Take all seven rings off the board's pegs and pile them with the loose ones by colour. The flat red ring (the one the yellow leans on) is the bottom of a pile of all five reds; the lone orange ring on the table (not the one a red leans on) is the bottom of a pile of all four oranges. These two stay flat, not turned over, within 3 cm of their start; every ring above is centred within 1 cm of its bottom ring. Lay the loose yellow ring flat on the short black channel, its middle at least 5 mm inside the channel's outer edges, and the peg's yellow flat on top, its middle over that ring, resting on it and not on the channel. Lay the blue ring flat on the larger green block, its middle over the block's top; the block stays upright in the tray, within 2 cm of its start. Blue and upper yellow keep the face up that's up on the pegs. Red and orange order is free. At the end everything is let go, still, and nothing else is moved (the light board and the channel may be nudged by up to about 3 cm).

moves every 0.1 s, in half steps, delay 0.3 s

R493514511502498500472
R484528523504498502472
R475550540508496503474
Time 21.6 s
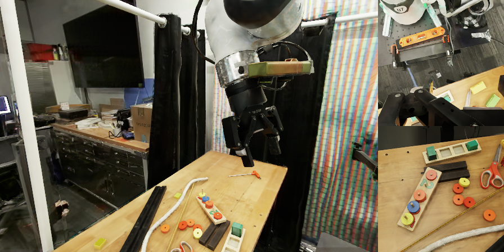C515 R536546333524593472418504443080e620468291

R468566552512494503483
R467570556512492503491
R465572557514490503500
R465572561516488505500
R465570561518488505500
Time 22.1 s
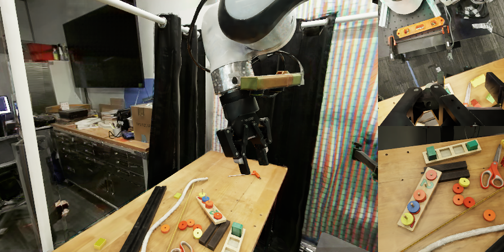C515 R532553338522594475418504443052e618468293

R467570562518486505500
R467572564520486506500
R467570562520486506500
R465572561519486508500
R465572563521486508500
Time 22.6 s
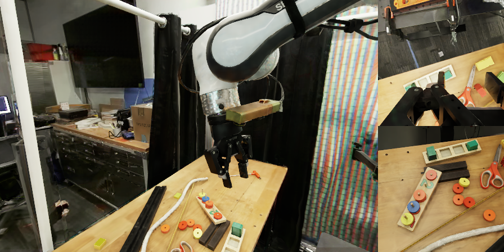C515 R524568349520597487422507438052e610466299

R467570562521486508500
R467570562522486506500
R465572561522486506500
R465570559521488508500
R463574559521490508500
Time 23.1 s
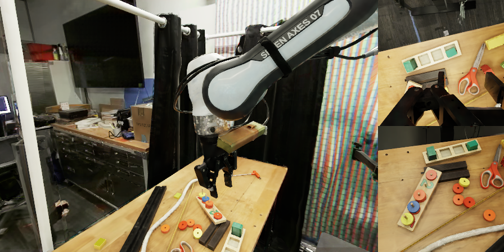C515 R518580359515599499426511434052e604466304

R465574559521490508500
R465574557519490508500
R466576555517490507500
R466578553517492507500
R466580553517492507500
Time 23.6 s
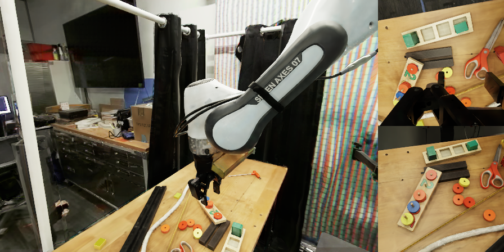C515 R511594371509598516431517430052e594468314

R468582554515492507500
R467582556513494507500
R469578556511494507500
R472558544510496505500
R475550536508498505500
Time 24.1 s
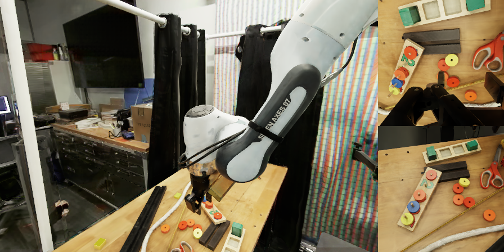C515 R507609380504596527435523427052e585472324

R478542530506498502500
R480538528506498502500
R482534525
R484530523
R484522519
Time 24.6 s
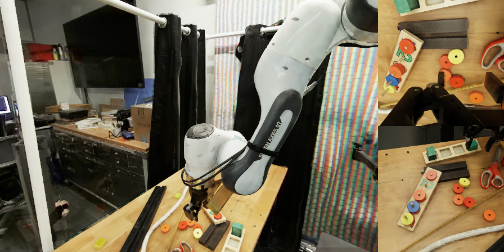C515 R504619385501595530436524427052e578477333

R487520517
R489518517
R489518517
R491518517
R491514515
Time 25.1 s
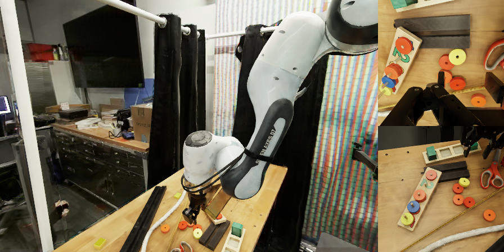C515 R503624388501595531437525427052e575480337

R491510511
R491504509
R491502509
R491500509
R493500509
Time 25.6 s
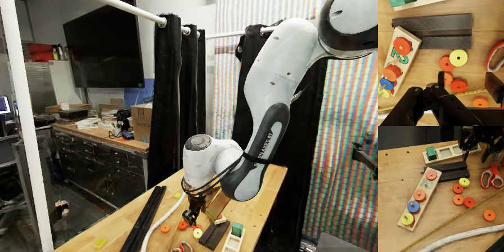C515 R503627389501595531437525427052e573481338

R494500506
R496500504
hold
hold
hold
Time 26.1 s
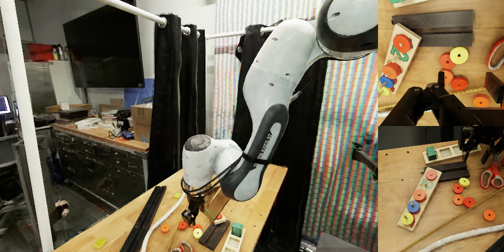C515 R502627390501595532436525427052e573481338

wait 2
R502518500
R502536500
R502564506
R499580512
R497572514
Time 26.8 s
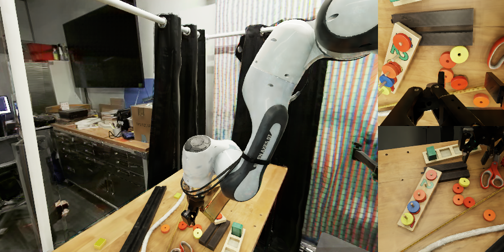C515 R502628390500595532437525427052e571483339

R493566517
R491556517
R491546517
R491532513
R493528511
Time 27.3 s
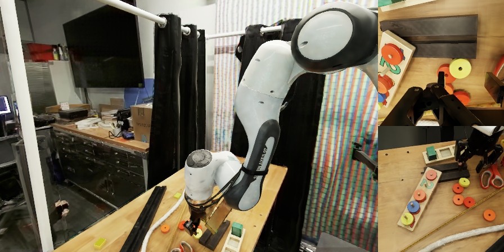C515 R503639391501595532437525427052e566489344

R493522509
R495520510
R495520508
R496516506
R496516506
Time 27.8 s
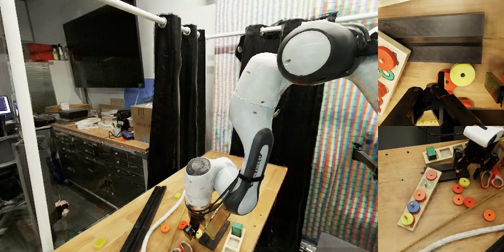C515 R503646394501595532437525427052e562494346

R496518506
R496514506
R496510504
R496504502
hold
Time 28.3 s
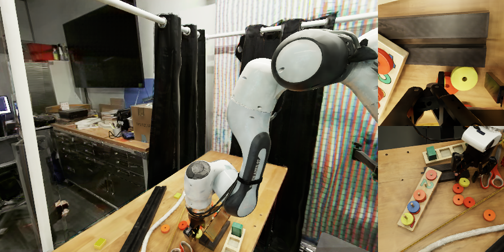C515 R503649395501595532437525427052e560496348

hold
hold
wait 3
R502500500502500500460
R502500500502500500460
R500500500500500500460
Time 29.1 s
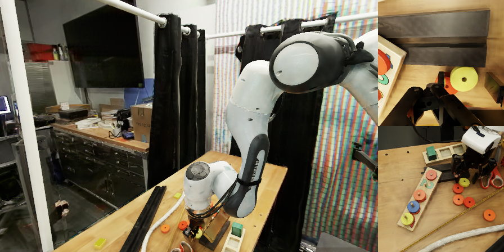C515 R502650395501595532436525427052e560497348

R500500498500500500460
R500500498500500500464
R500500498500500500464
R502500498500500500464
hold
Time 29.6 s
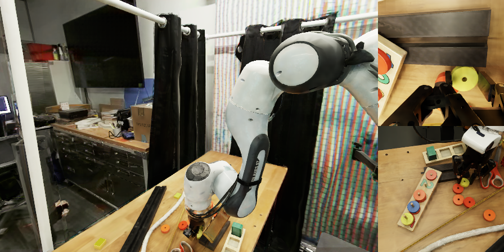C515 R502650395500594533436526427035e560497348

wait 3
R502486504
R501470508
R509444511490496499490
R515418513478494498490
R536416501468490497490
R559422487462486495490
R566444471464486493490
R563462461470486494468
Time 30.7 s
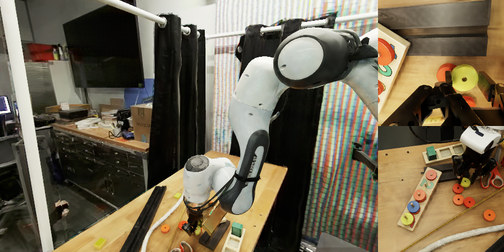C515 R501645397499596527437521425035e564495349

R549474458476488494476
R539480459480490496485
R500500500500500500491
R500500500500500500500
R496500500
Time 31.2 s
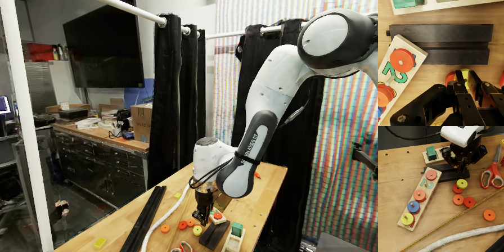C515 R509638394499600508442506419001e578489354

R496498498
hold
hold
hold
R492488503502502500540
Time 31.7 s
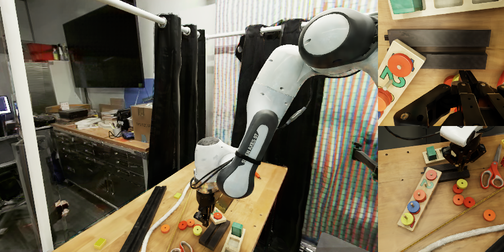C515 R510638394499600509442506419000e578489354

R484480505504504498540
R475478506506506498540
R473478506508508497540
R477480506508508495534
R483482509509506493527
R489482511509506493518
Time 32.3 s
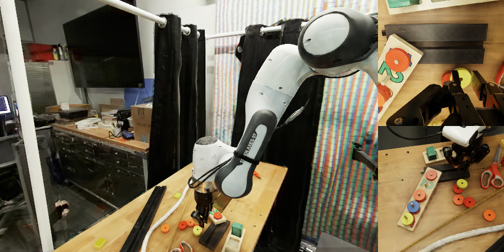C515 R506637394498599510441507420025e577489353

R491484511509504493511
R493488511509504493500
R495490512506504494500
R499492510504502494500
R503492510504502494500
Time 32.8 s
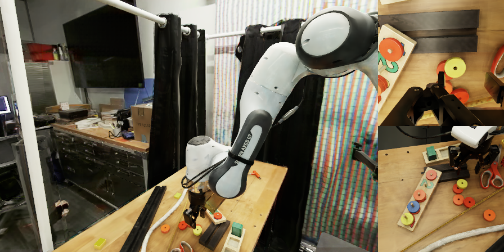C515 R502636395499599513438510422052e574489352

R505494508504502494500
R506494506502502494500
R506494506
R506494506
R504494504
